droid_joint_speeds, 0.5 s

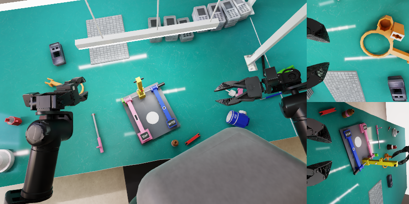R joints 15 -42 -15 -104 -13 5 85, 335 -265 150, 13 84 -53, 99 -16 0, 40. L joints -5 41 -8 -112 136 -12 68, 504 294 125, 51 -19 -84, 84 -10 53, 43. Camera 168 51 861, 27 -6 -96, -21 -98 0

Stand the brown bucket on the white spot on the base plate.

[0.00, 0.00, 0.00, 0.00, 0.00, 0.00, 0.00, 0.57, 0.28, 0.04, 0.41, 0.10, -0.65, 0.96, -0.16, 0.52]
